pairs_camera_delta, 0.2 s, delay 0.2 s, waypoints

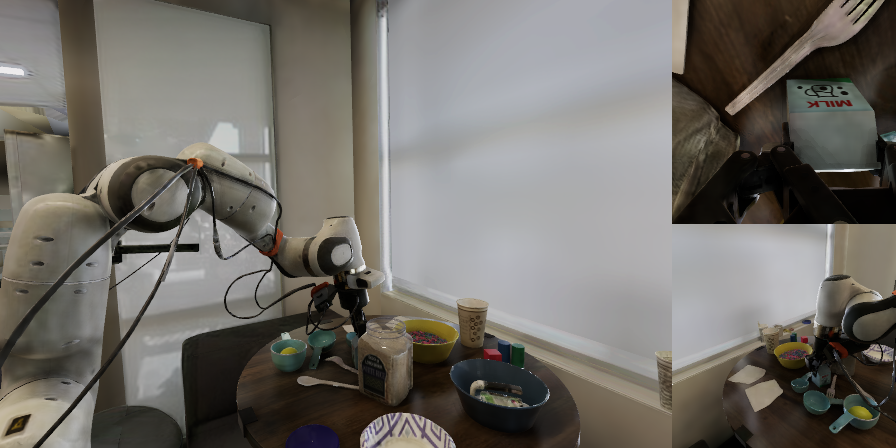R 72 321 854, 20 98 9, -11 -6 99, 50. Camera 425, -2 -100 -7

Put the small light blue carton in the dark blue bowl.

position x=+0 y=-21 z=+0 rotation rx=+0.2 ry=+0.1 rz=-0.1 grip=-40
